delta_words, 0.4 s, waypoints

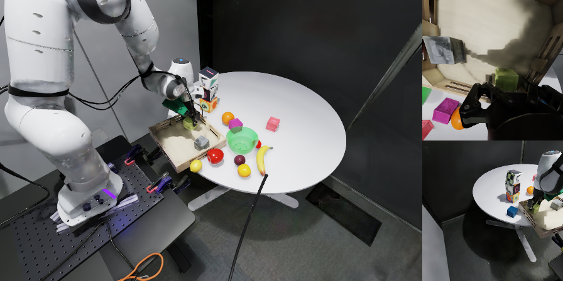R -121 716 770, 0 100 1, -79 0 61, 78. Camera 758, 0 75 67, 100 0 0

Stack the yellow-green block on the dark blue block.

R right 5 down 7 away 4 ccw 1 close 40
